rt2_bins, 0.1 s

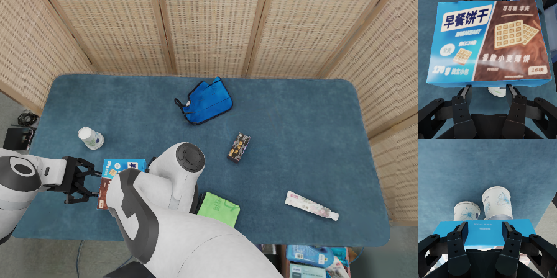R 366 192 127, -6 48 -88, -100 -8 2, 50. L 351 354 125, 4 -49 -87, -100 -8 0, 50. Camera 251 -3 873, 36 1 -93, 8 -100 2

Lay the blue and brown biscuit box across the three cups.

0 128 123 128 128 128 128 104 128 133 128 128 128 128 105
